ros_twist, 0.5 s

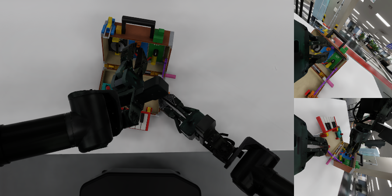R 448 -58 36, 65 69 -31, 73 -69 1, 0. L 581 22 117, 90 -14 -41, -39 -64 -66, 23. Camera 303 -1 843, 17 -1 -98, 2 -100 2

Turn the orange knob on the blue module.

right_twist: {linear: {x: 0.000, y: 0.000, z: 0.000}, angular: {x: 0.00, y: 0.00, z: 0.00}}
right_gripper: {position: 0.000}
left_twist: {linear: {x: -0.002, y: 0.002, z: -0.001}, angular: {x: -0.60, y: 0.10, z: 0.28}}
left_gripper: {position: 0.023}
